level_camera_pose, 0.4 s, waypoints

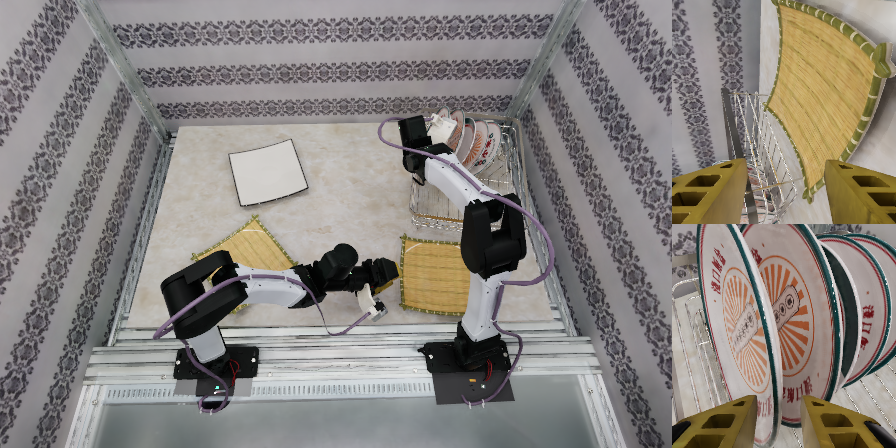R 276 787 672, 54 56 62, 80 -12 -59, 23. L 128 846 331, 90 40 16, -38 92 -11, 41. Camera 952, -1 87 49, 100 1 0
R569697418554556562580488441023 L532711333590540516462592489041

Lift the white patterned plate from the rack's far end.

R570697420553556564580491441022 L532712333590540516462592489042
